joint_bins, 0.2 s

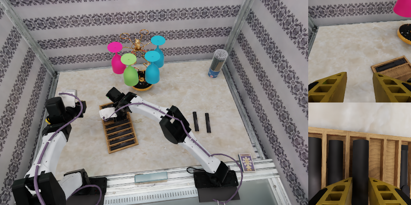R joints 51 147 130 -46 -13 -56, 345 184 38, 10 47 -88, 93 27 25, 19. L joints 13 65 38 -5 11 7, 356 336 188, 86 -4 -52, -5 -100 -1, 34. Camera -127 -14 933, 53 -2 -85, -5 -100 0

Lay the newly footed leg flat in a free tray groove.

128 127 126 129 128 128 0 128 128 128 129 131 128 97
